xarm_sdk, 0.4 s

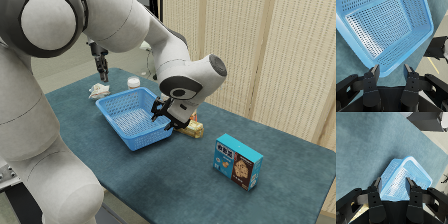R 407 -142 208, -8 58 -81, -43 71 56, 45. L 463 287 209, -27 -49 -83, -60 -59 54, 45. Camera -112 -692 754, 59 59 -55, 70 -71 0
right.set_servo_cartesian([407.1, -141.9, 208.0, 145.4, 11.1, -156.5])
right.set_gripper_position(446)
left.set_servo_cartesian([462.7, 287.5, 208.5, 146.8, -7.8, -40.2])
left.set_gripper_position(454)

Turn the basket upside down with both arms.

right.set_servo_cartesian([428.7, -114.9, 184.4, 136.9, 7.6, -172.9])
right.set_gripper_position(450)
left.set_servo_cartesian([498.9, 296.2, 184.4, 137.9, -5.5, -27.7])
left.set_gripper_position(450)
